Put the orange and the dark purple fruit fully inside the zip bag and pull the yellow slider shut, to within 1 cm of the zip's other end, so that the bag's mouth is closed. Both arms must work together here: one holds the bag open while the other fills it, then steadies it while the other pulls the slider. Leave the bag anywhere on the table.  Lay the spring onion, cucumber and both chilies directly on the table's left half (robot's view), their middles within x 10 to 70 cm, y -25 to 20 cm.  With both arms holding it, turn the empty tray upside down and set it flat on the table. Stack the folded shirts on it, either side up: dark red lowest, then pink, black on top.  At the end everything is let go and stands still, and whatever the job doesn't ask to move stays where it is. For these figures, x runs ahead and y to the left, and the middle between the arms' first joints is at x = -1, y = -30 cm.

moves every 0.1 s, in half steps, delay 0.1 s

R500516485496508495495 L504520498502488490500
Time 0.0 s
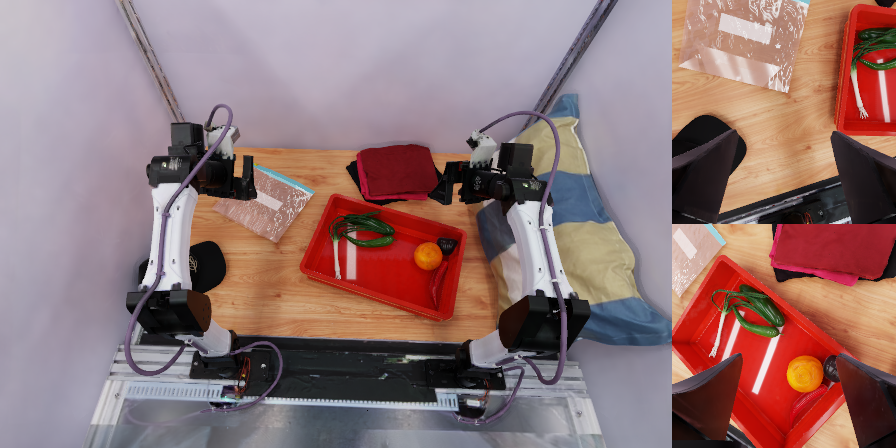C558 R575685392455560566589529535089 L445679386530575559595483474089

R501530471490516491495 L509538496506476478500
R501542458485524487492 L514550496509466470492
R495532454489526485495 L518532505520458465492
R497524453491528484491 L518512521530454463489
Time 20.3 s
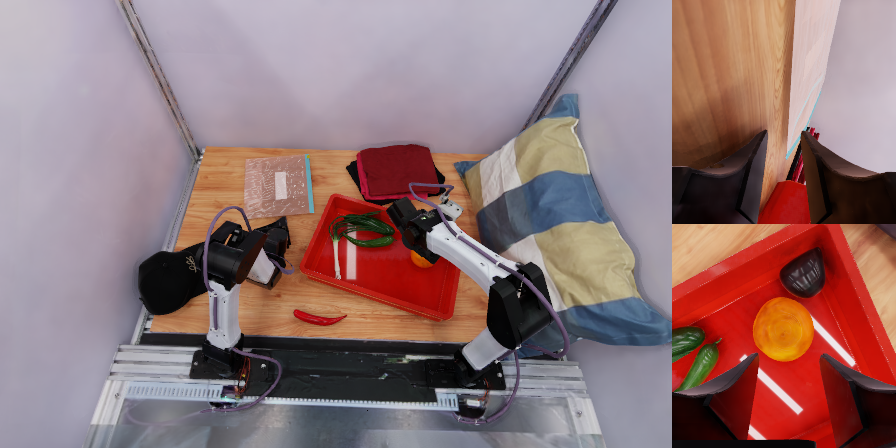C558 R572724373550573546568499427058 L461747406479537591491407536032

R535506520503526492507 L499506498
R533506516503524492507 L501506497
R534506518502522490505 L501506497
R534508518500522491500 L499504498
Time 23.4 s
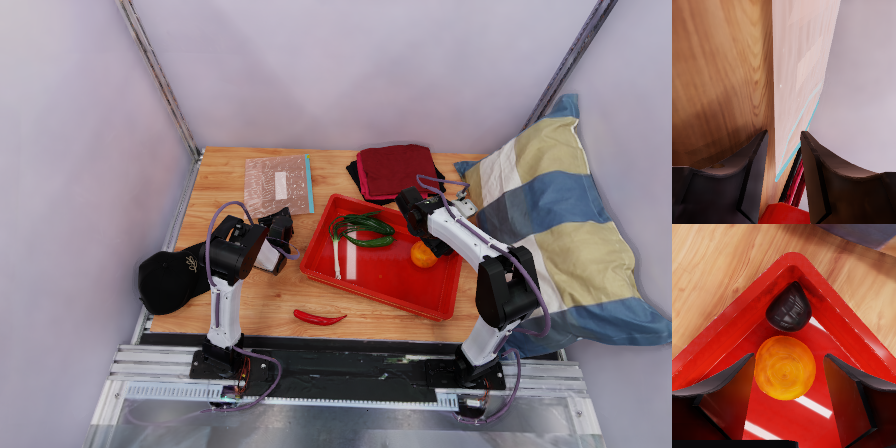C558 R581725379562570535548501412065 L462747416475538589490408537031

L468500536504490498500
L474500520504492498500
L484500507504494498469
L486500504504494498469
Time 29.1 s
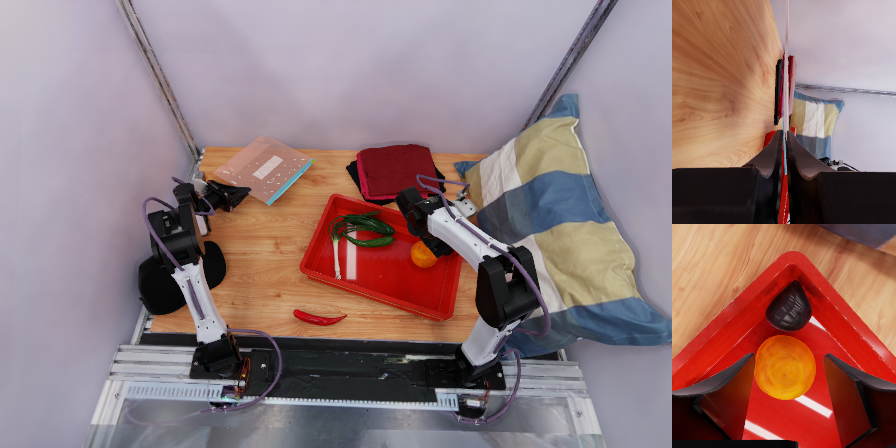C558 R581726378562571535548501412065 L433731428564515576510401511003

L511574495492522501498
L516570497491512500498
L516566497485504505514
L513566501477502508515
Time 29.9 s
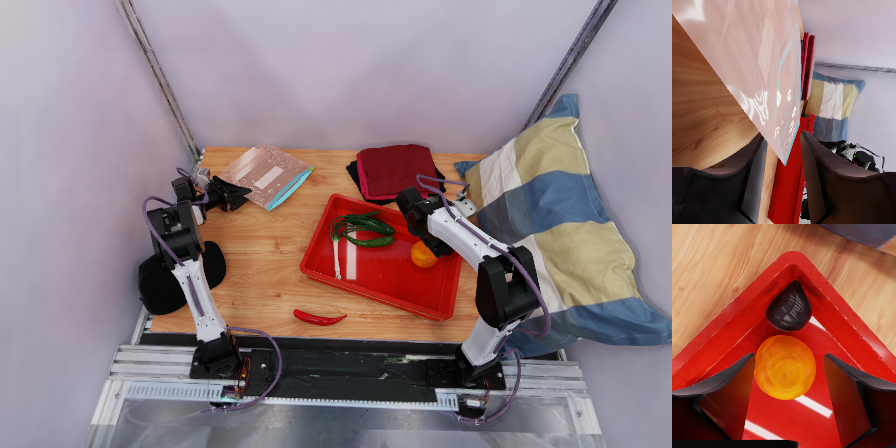C558 R581726378562571535548501412065 L433738429571523567519403513032

L466526438477492508500
L472496436484482507500
L503468442489468505500
L534454454492458501500
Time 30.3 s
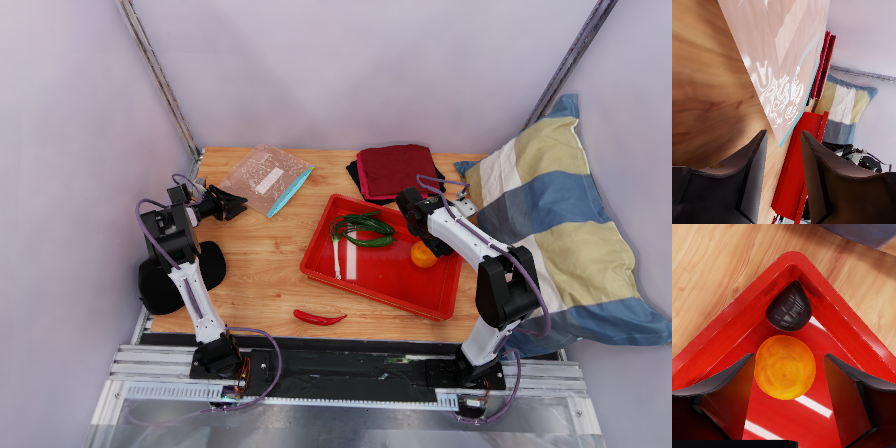C558 R581726378562571535548501412065 L429742421566533567523406524032

L552458469496450500500
L565466478497444497500
L567480484498440496500
L563490483498436496500
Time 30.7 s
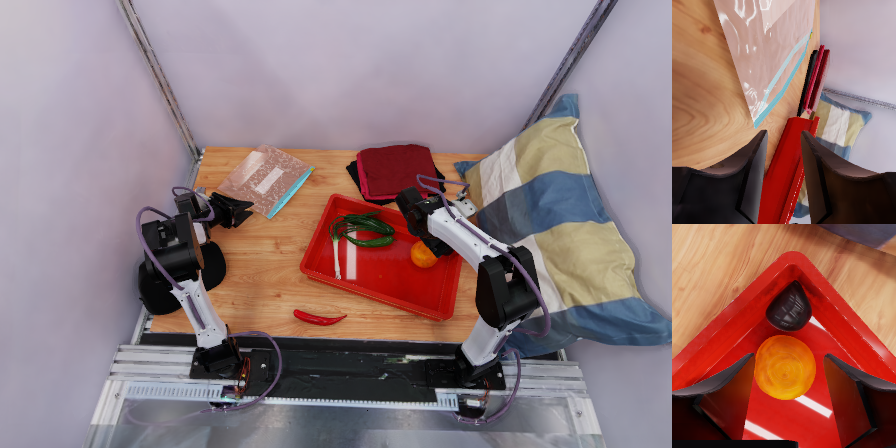C558 R581726378562571535548501412065 L438735413551537578520407531032

L554496483498432496500
L549498483500430496500
L543508483500428496500
L538518481501428497500
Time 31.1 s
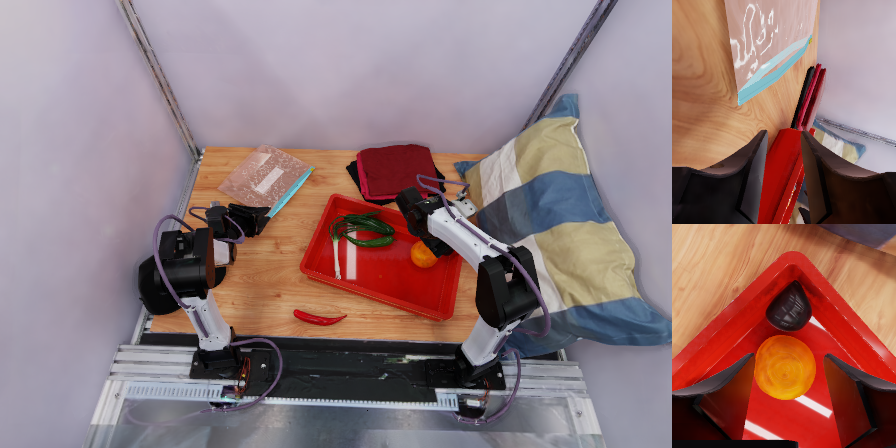C558 R581726378562571535548501412065 L452735408530539587512408537032

L511518491501442497500
L498526490501444497500
L490526493501446497500
L496534486499448498500
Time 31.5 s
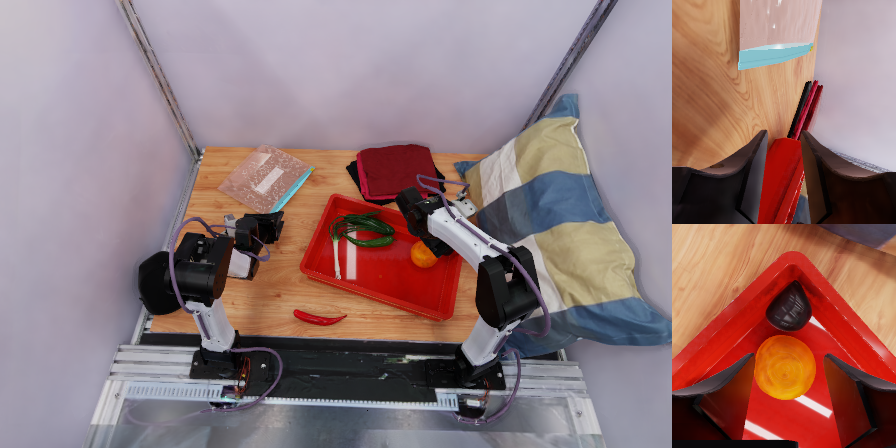C558 R581726378562571535548501412065 L460736405510538592504407538032

L503542481497462497500
L488554488493468499500
L475562493492474501500
L476562495492478501500
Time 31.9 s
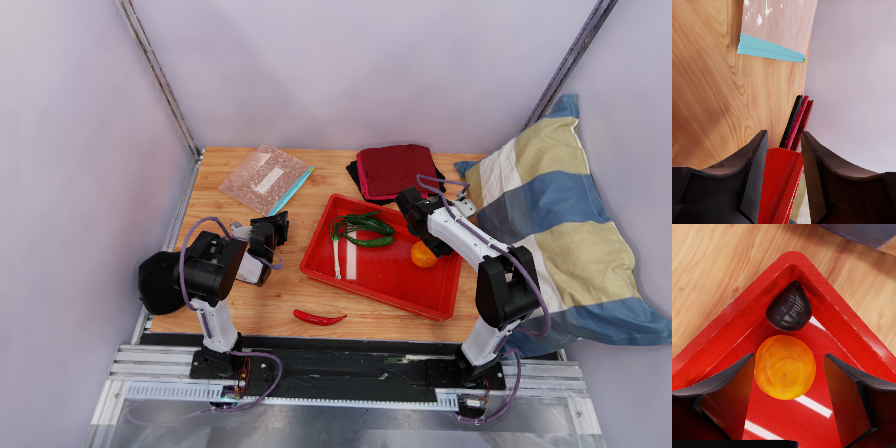C558 R581726378562571535548501412065 L463737405497535594498406535032

L483556496492484501500
L492548497494488501500
L497544499496490500500
L498542501496490502500
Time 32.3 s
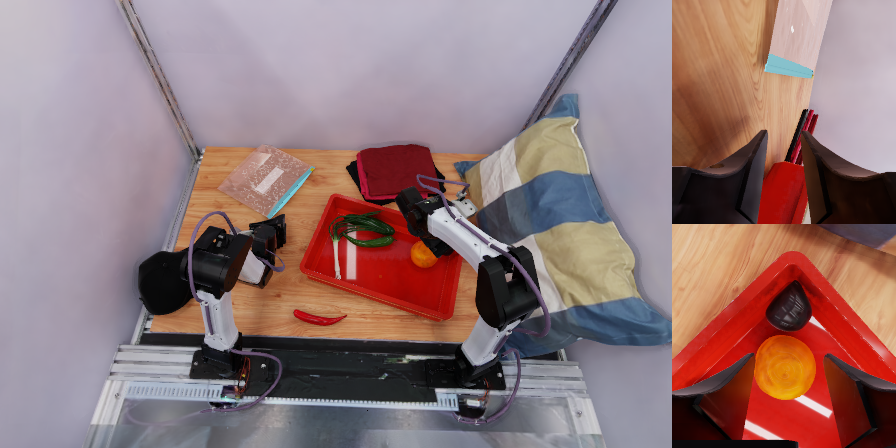C558 R581726378562571535548501412065 L461742405491537593496407537032

L499538503496492502500
L497528503496492502500
L497522503498494501500
L496522500496494500500
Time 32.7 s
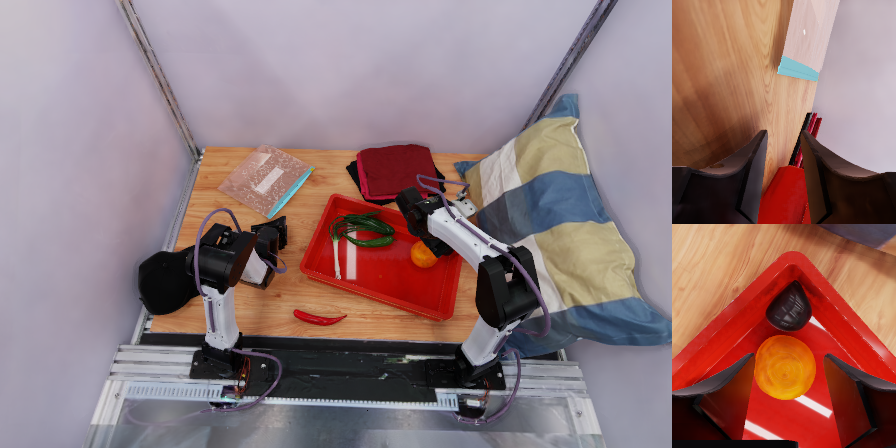C558 R581726378562571535548501412065 L461744405490537592496407537032

L497524497496496500500
L497526497494496501500
L497526497495496502500
L497524497495496502500
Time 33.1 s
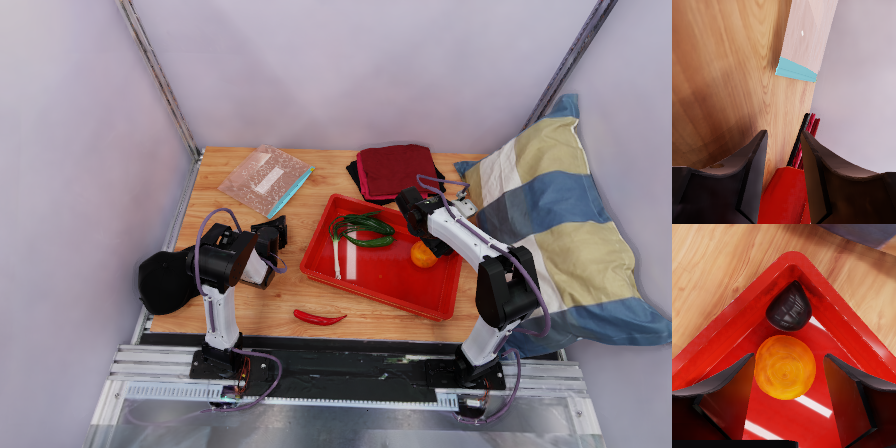C558 R581726378562571535548501412065 L461745406489537592495407537032

L499516498
L500506500
hold
hold
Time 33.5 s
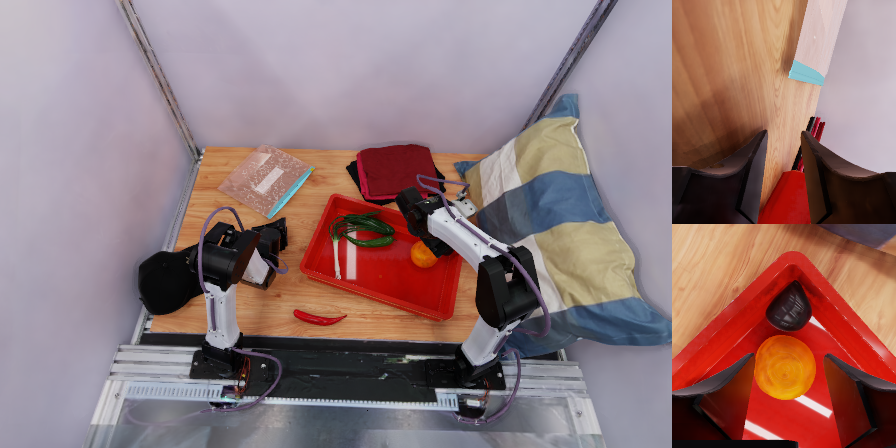C558 R581726378562571535548501412065 L461747405487538592495408538032

hold
hold
L504500524500488500500
L509500546499476498500
L509500544499478498500
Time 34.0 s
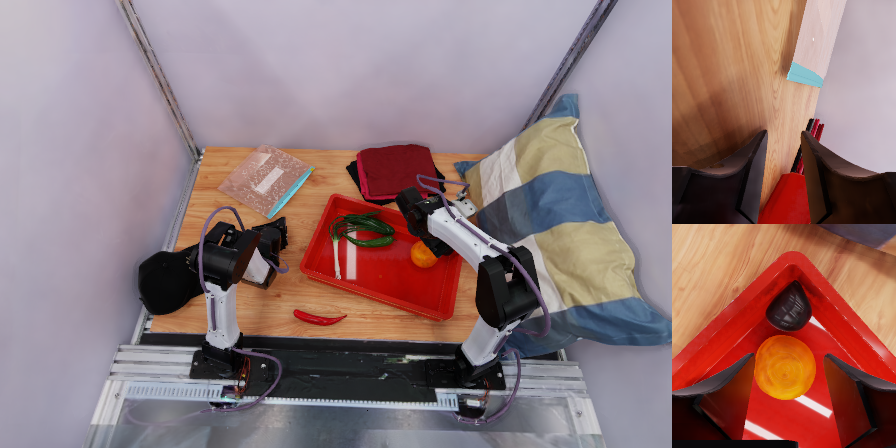C558 R581726378562571535548501412065 L461746407485537592494407537032

L501506541496474500500
L487518530492472501500
L486522532490470502500
L490520522490478502500
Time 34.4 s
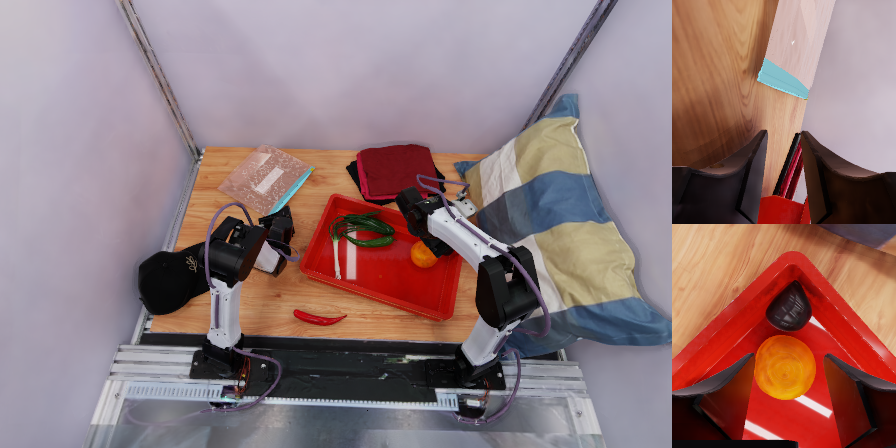C558 R581726378562571535548501412065 L464744416476535590489406534032

L489520514491482504500
L485520511491484504500
L488522512491484504500
L492518512493486503500
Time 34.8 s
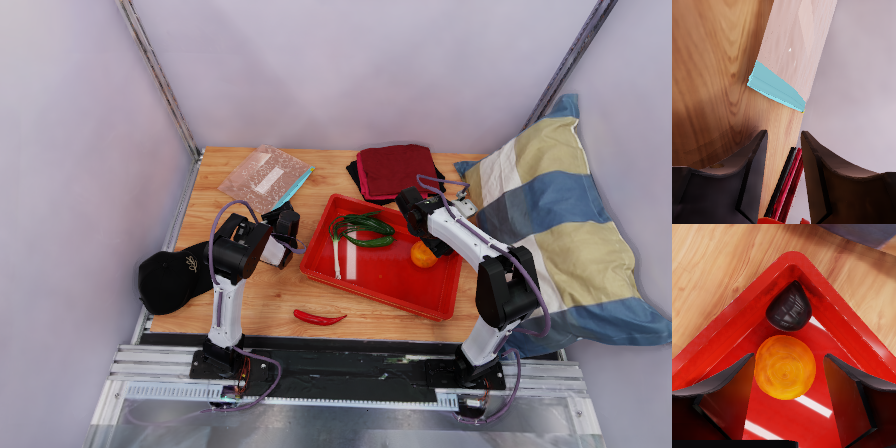C558 R581726378562571535548501412065 L464745420468536588486407533032

L491514510493486503500
L491516510493488503500
L491516508493488503500
L491516504493490503500
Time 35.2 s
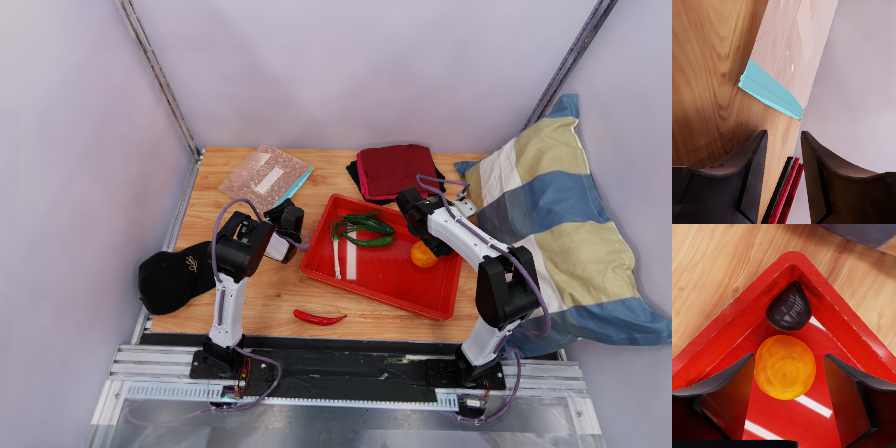C558 R581726378562571535548501412065 L464745423464536586484407532032

L492516497493494503500
L492516492493496503500
L492514492493498503500
L493514494493498503500
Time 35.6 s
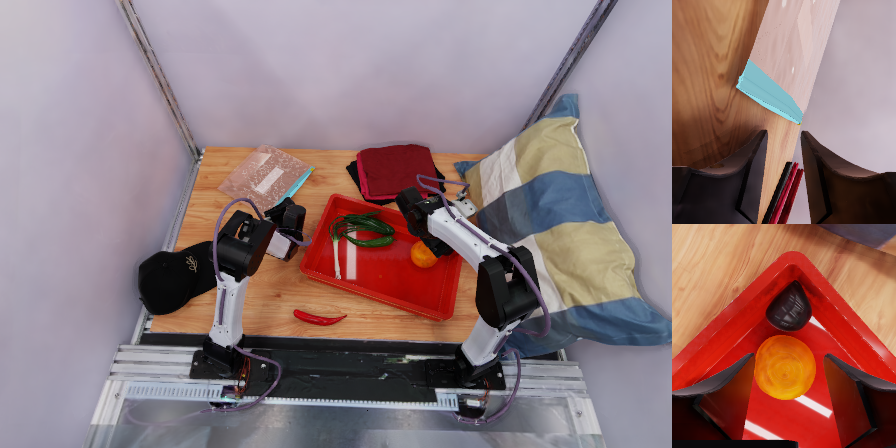C558 R581726378562571535548501412065 L463745424462536585483407532032

L493512494493498503500
L494510496495498502500
L497506497
hold
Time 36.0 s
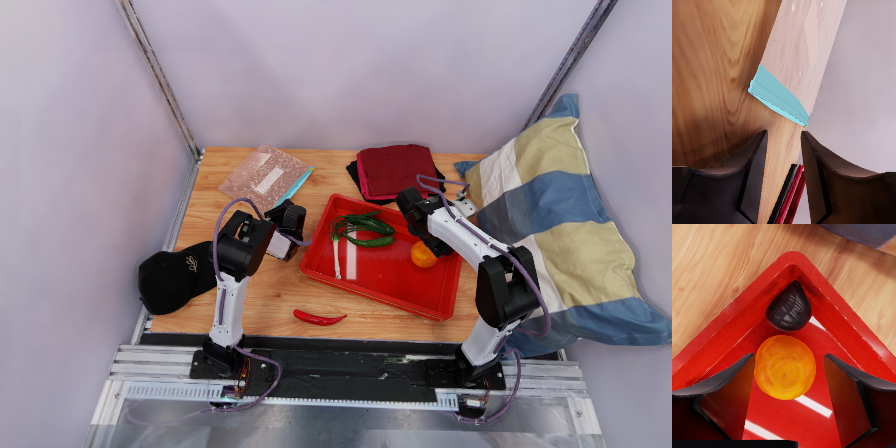C558 R581726378562571535548501412065 L463747424461538584484408535032

hold
hold
R507526506500514500500 L495498509500498500500
R514554511500526500500 L490498517500496500500
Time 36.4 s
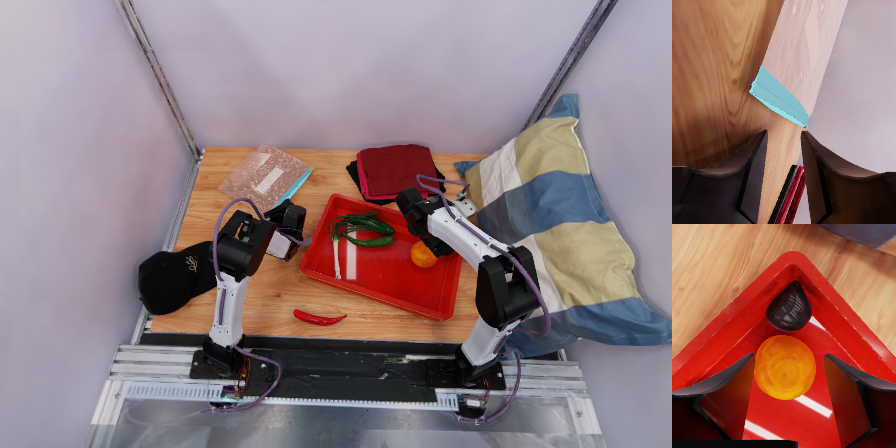C558 R581726379562571535548501412065 L463747424460539583484408535032

R525578517498532501500 L485498526500494500500
R536592521498532501500 L482500530500494500500
R527564521503522501500 L484504518
R523548523507514501500 L478506519500494500500
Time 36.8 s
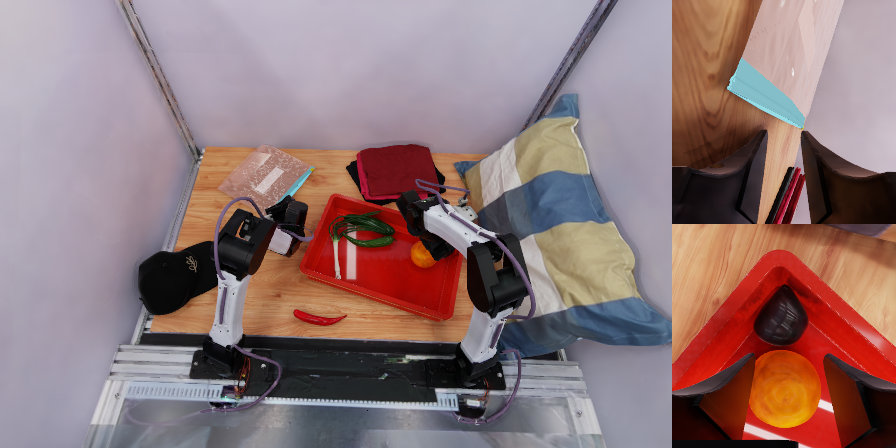C558 R586735379566571524536498407065 L463746427460538583483408534032

R521544519505506502500 L476506519500492500500
R526550515 L469502538500488500500
R530556509 L461500550500482500500
R522546506 L465498539500486500500
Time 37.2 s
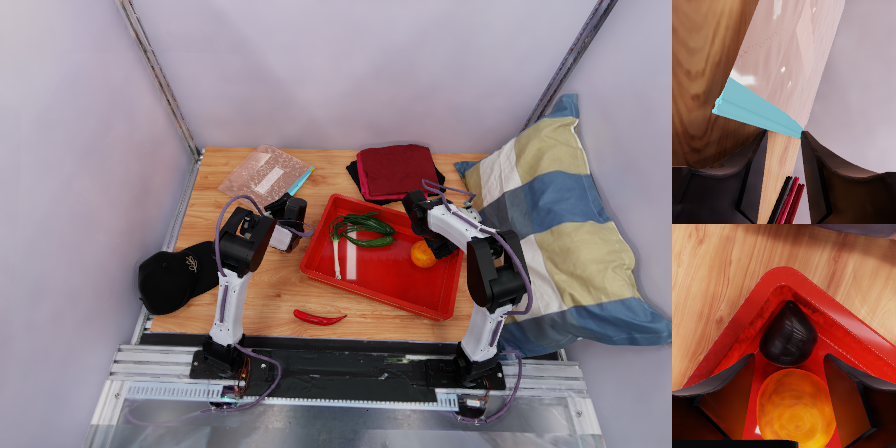C558 R589739382566571524531502405065 L461746431457538582482408534032

R509534505 L471504519498490501500
R501526502496496500460 L481510497496494502468
R499524498495496498460 L487510495496496502468
R500524496495498498460 L490508498498498501480
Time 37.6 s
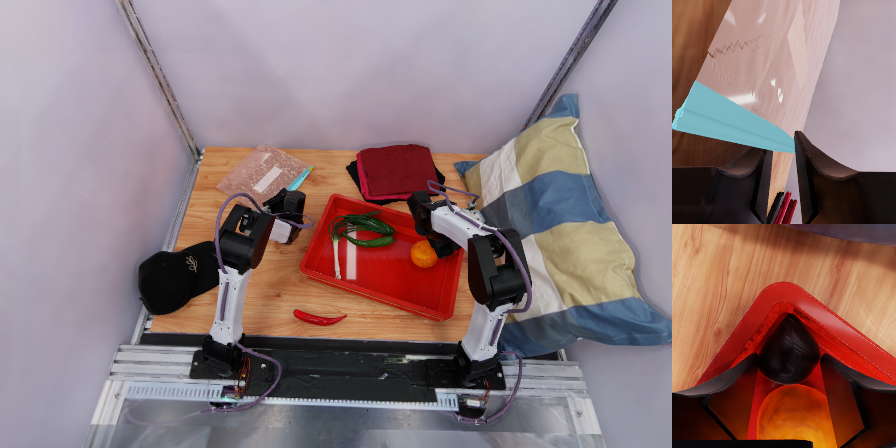C558 R591741384567571524530503405058 L458745435453537580480407531011

R501524493493498499460 L494516496493502503500
R501524493493498499460 L494516496493502503500
R501522493493498499460 L494516496493502503500
R499510492 L496492486502506499499
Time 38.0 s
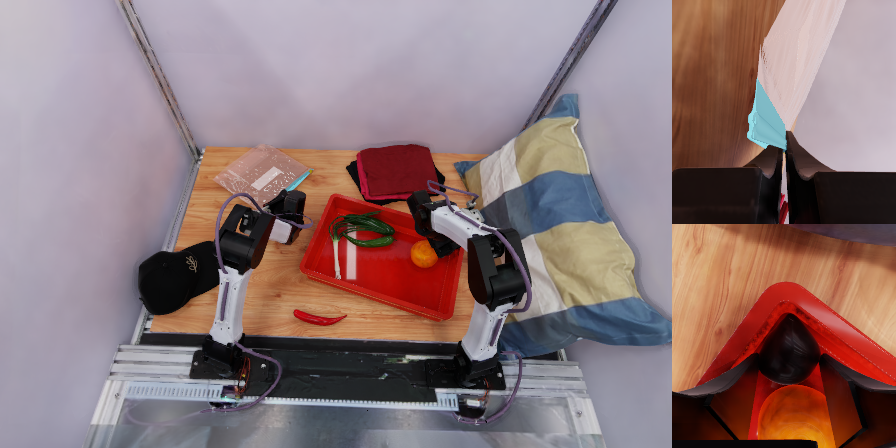C558 R591741384567570524531503405057 L458744435452536580479407529002

R496496491 L499466474511510495499
R493480488 L504444463518512492499
R489466490 L511418456526514491499
R484446489 L528392455521522489499
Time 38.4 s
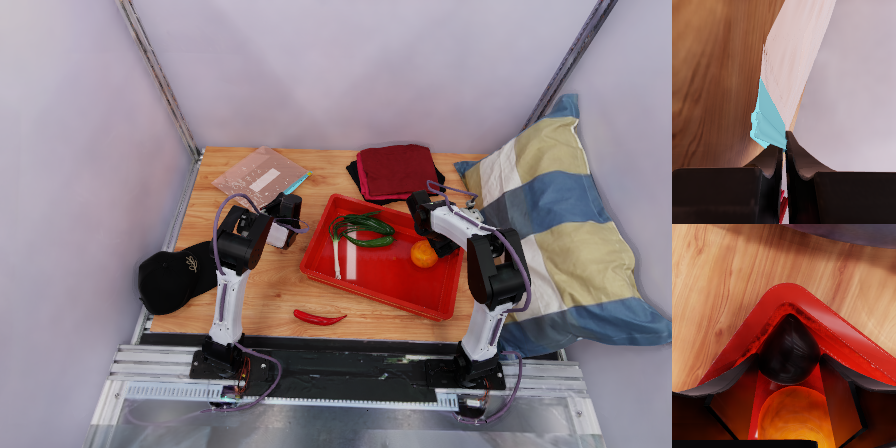C558 R592741384567570524532502405057 L456745431454536581478407529002

R478428490 L540370452519530483499
R475410498 L548350450515538480499
R474400501505502502490 L553348446513542479499
R475394498508502503490 L556368438505544481499
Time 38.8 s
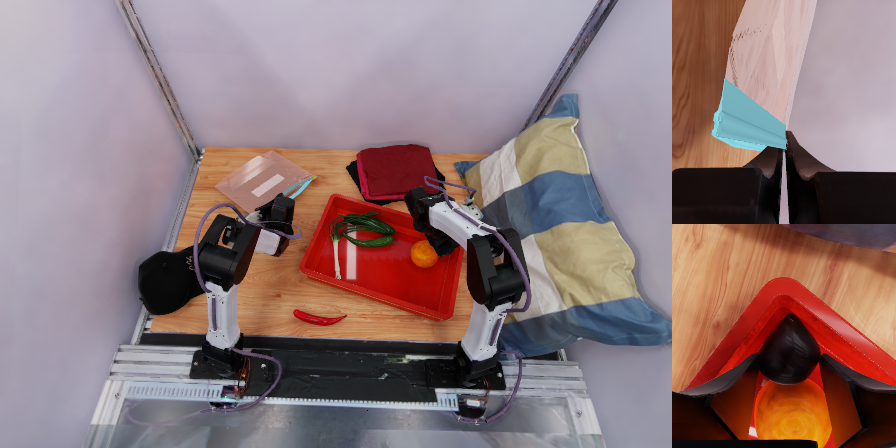C558 R590736383567571521533498406057 L459732424466536587477407530002

R475392493508502503490 L556392429496544482499
R483410492508504503490 L547422438494538485499
R488426492508504503490 L539442450495530489499
R495440493508504503490 L530462463496522491499
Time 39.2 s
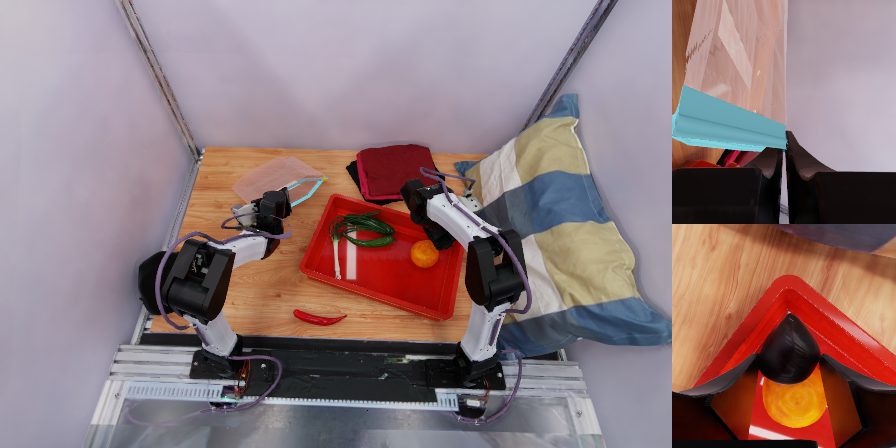C558 R587729383567571521533496406057 L465715416485538591477409535002

R494446496511502504490 L524476470497516493499
R492446501512502503490 L519470474500514491499
R491448504513502505490 L516458478507512490499
R493450505513502505490 L515450480510510489499
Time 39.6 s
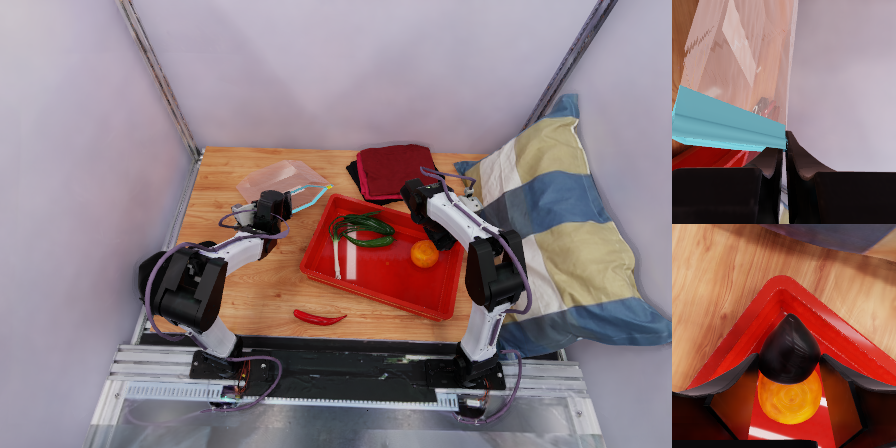C558 R587727382568571520532495405057 L467715412492545589479412543002

R496464502511502504490 L514448483510510489499
R499484498 L514452483511508491499
L511456486509506492499
R498508501 L509460492511504491499
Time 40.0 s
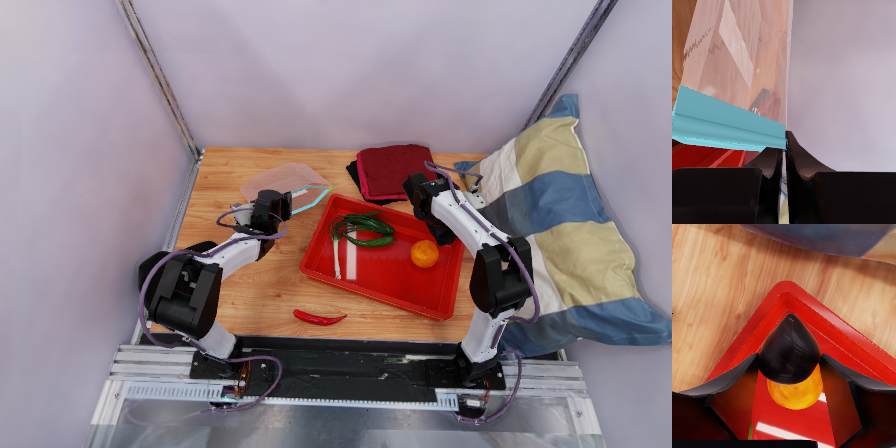C558 R586721382567571523531502405057 L468713410496546589479413544002

R498510501 L510462493512504493499
R499508503 L509460496514502492499
R499508503 L507458497514502492499
R499508503 L507458497514502492499
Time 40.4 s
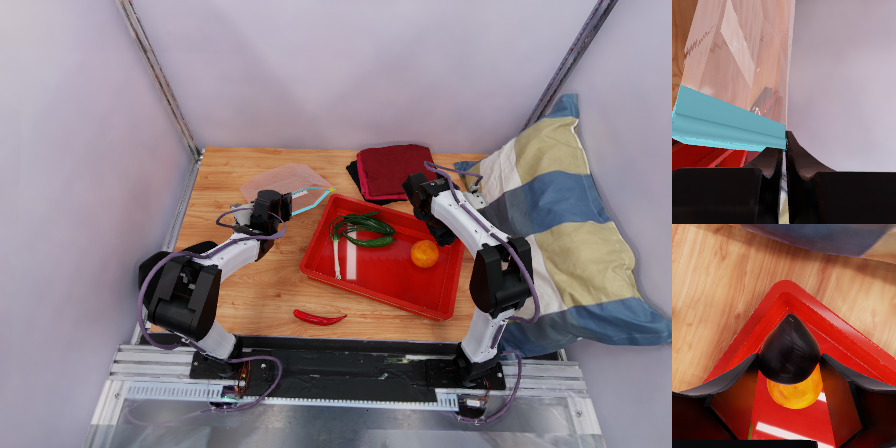C558 R586721382566571523531502405057 L468713409497547588480413545002

R499508503 L507460497514502492499
R499508503 L506470499512500493499
R499508503 L505484502508500494499
R501504502 L503494503
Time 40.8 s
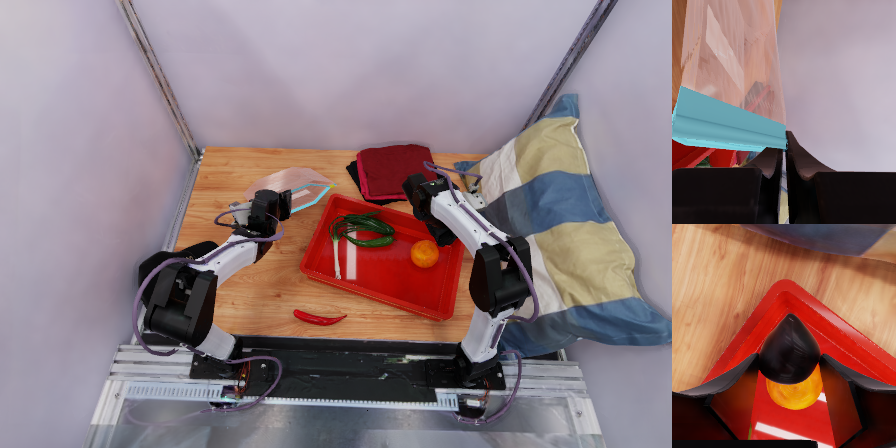C558 R586721382567571523531501405057 L469709408498543590478411541002

L502498504
hold
hold
L500504500
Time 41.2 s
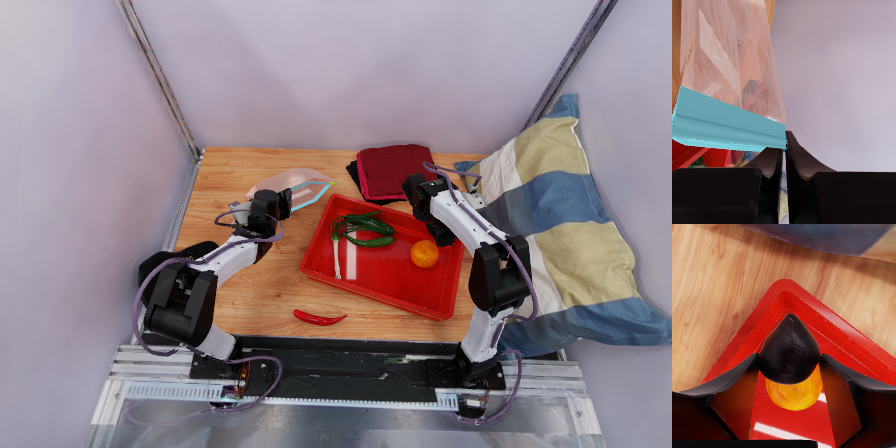C558 R586722382567571522531501405057 L469708409498541591477411539002

L500506500
L500506500
L500506500
L498506501
L500506500
L500506500
R476494504504484498490 L500506500
R449490509507468497490 L498506501
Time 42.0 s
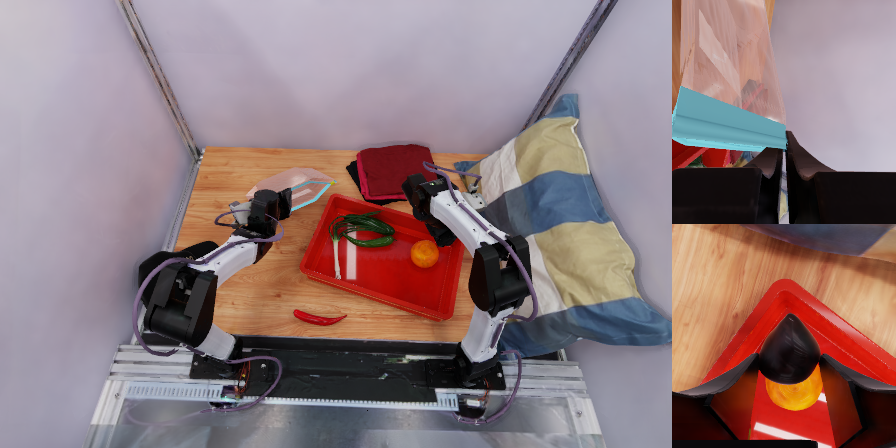C558 R586722382567571523531501405057 L469707409498541591476411539002

R428484510511452495490 L500506500
R420478511513446494490 L500506500
R426468515517444495490 L500506500
R429466522519446494490 L498504501
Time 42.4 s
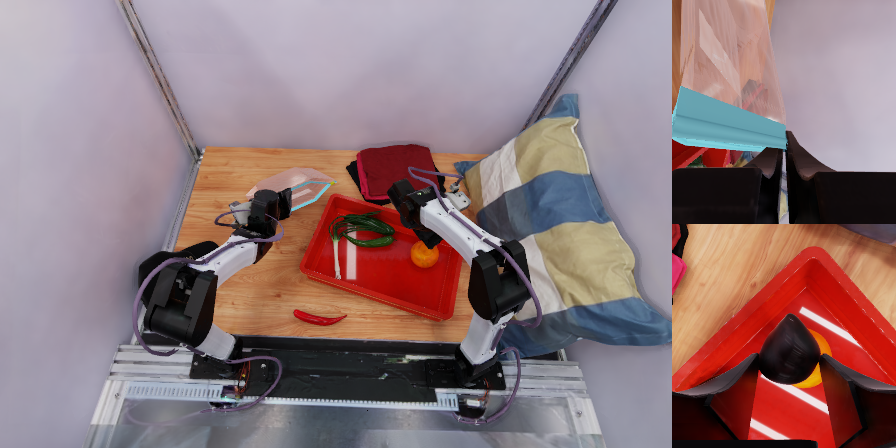C558 R574722383560571538551503414057 L469708409498541591476411539002

R431468522518446492490
R427470523518446492490
R425470524521446493490
R423468523521444493490
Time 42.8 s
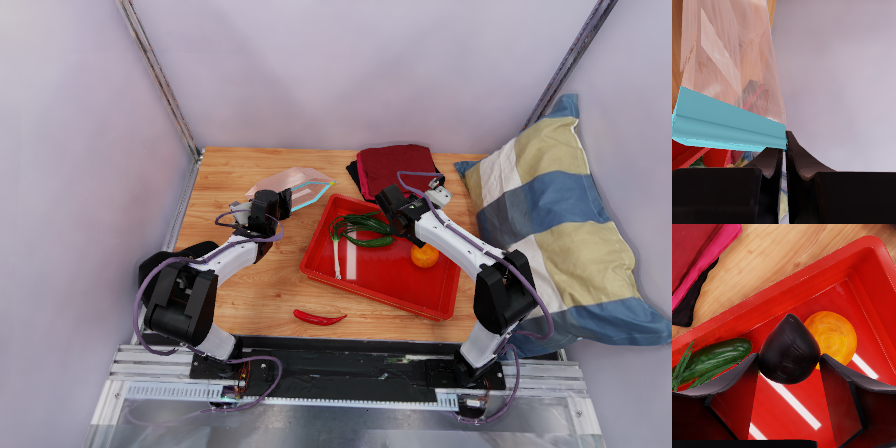C558 R563719385547567557572507431057 L469708409498541591477411539002

R421466524522444495490
R415462526521444497490
R413464525522442499490
R410466524520442500490
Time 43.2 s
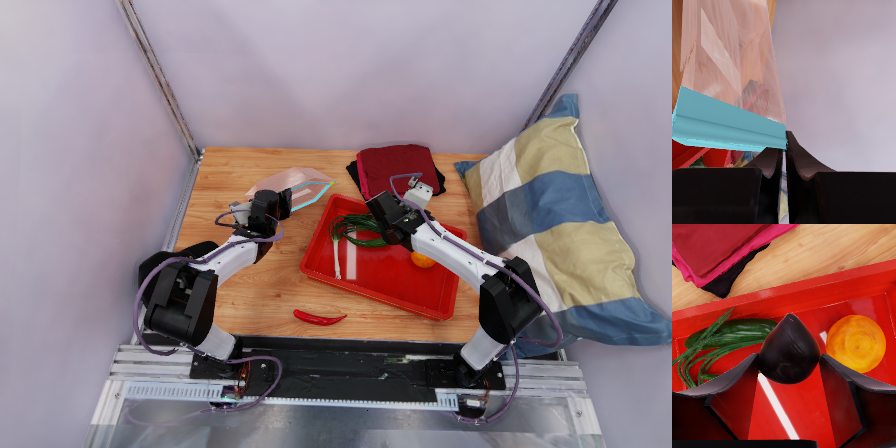C558 R551717387532562572588509453057 L469708409498541591477411539002

R407466521520440500490
R405462522521440502490
R402460521522440501490
R401460519523438503490
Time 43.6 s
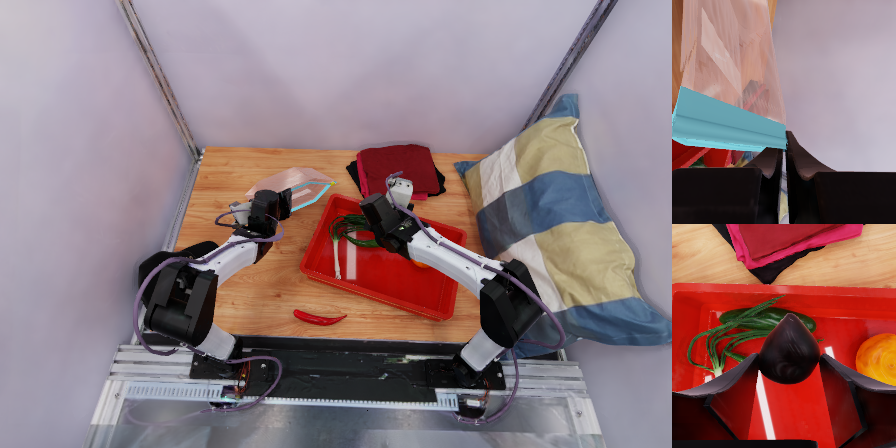C558 R539715390512558581597509479057 L469708409498541591477411540002

R401458519523438503490
R399458518523438503490
R398460516523438503490
R395464515521436504490
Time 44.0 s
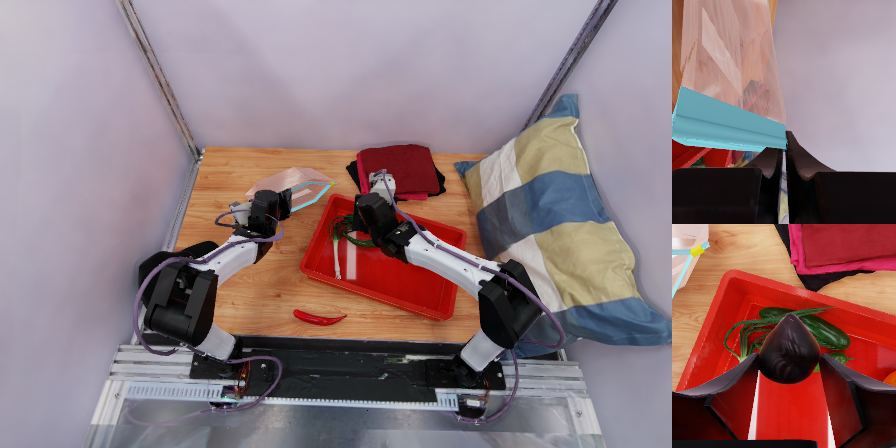C558 R527711392490552585599509506057 L469708409498541591477411540002

R394468516521436502490
R392470517521436502490
R388462519523436503490
R384446518525434507490
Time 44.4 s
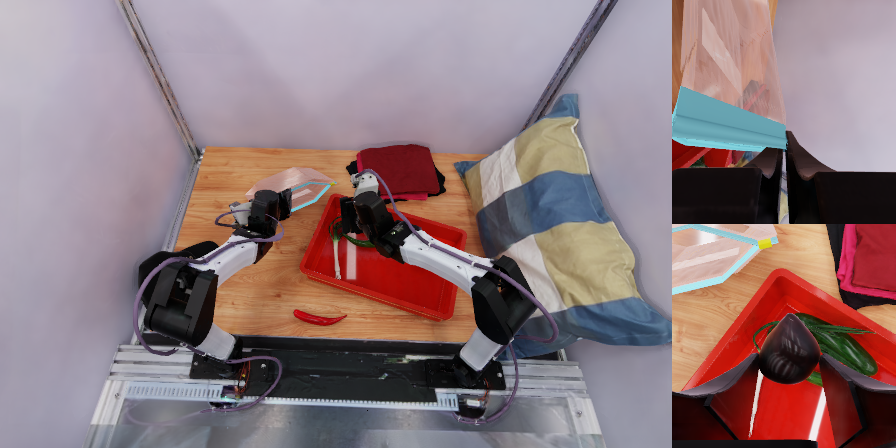C558 R516712393469550581594506533057 L469708409498541591477411540002

R382438519526434508490
R381438517526434510490
R388450523526440508490
R394464527523448507490
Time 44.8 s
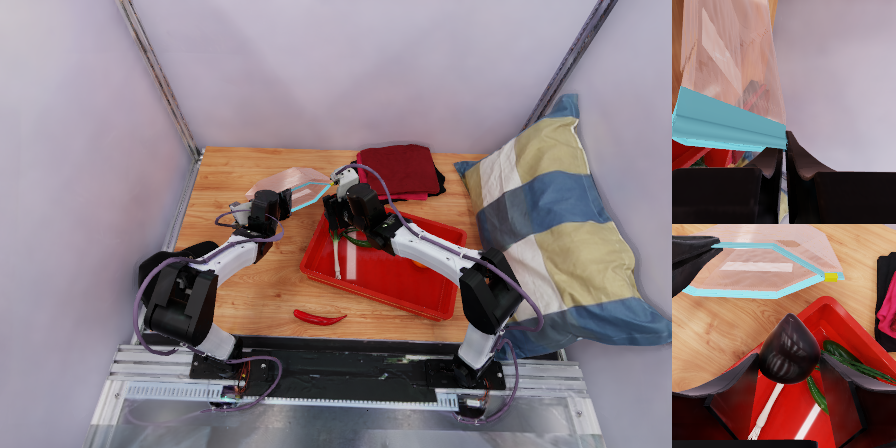C558 R502709395448546572582503558057 L469708409498541591477411540002

R406484539519464509490
R416496548516476511490
R429502551513484510490
R436500554513488510490
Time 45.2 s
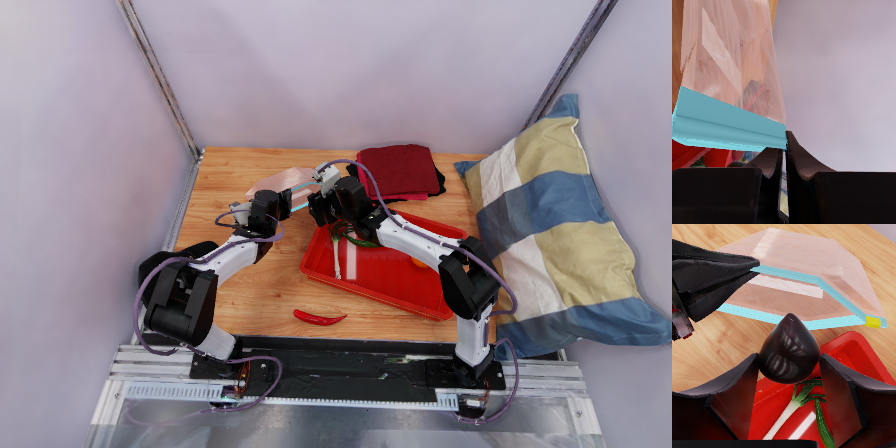C558 R490712400438544564572501569057 L469708409498541591477411540002

R454482540514492511490
R459478540514494511490 L506498499
R464478542514496511490 L514498498
R462476547516496512490 L514498498
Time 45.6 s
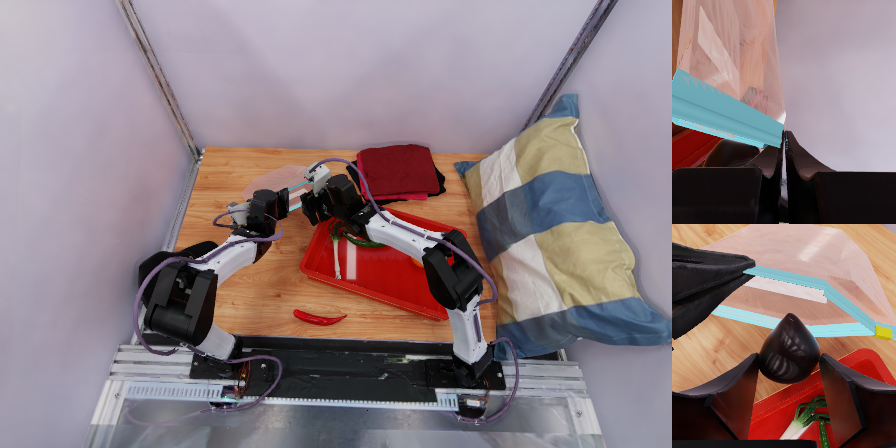C558 R485717404436545562570501571057 L466708409495541591476411539002

R469476540514496511490 L514498498
R476474535514496511490 L504498500
R475468533514496511490 L496498502
R473466534515496513490 L495498502
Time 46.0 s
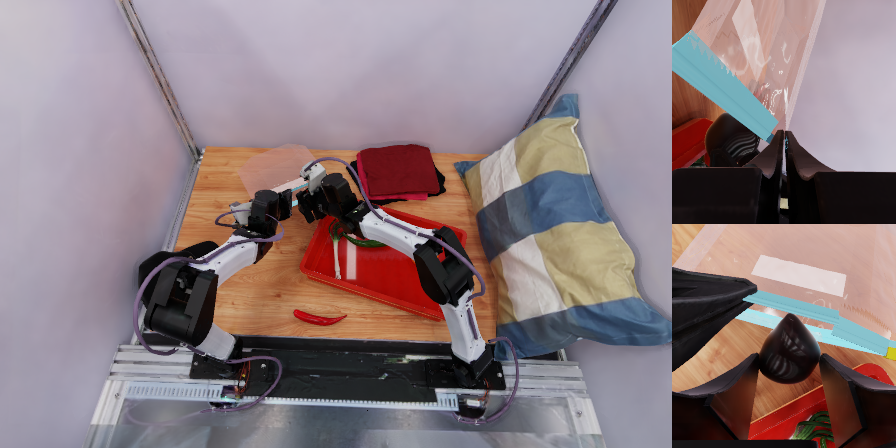C558 R482719408436545563570501571057 L469708409499541591477411540002

R475468533514496511490 L495498502
R477474532512496512490 L495498502
R475472533512496512490 L496498502
R479470531512496512490 L496498502
